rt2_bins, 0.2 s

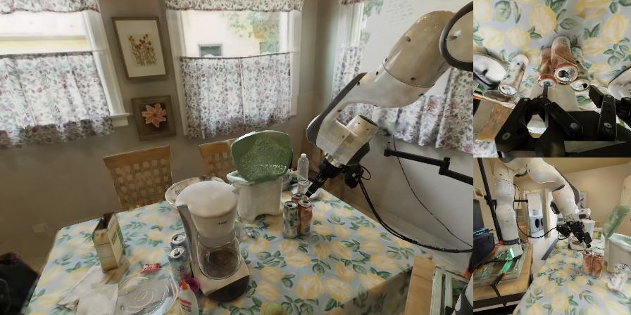R 497 -227 211, 48 4 -88, -8 100 0, 74. Camera 171 552 702, 63 -68 -38, -75 -66 -6

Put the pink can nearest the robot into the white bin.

0 131 128 121 128 128 128 41
